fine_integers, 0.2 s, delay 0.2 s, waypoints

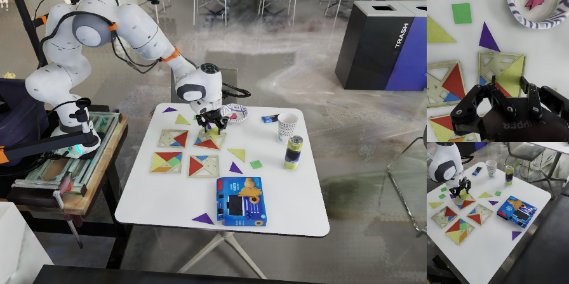R 559 104 51, 1 15 -99, 99 -14 -1, 58. Camera 650 -979 920, -6 76 -65, 100 8 0
55869,10445,5113,-22904,-19801,-1683,5850

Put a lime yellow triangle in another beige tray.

57340,10912,2636,-23450,-19100,-2017,5570
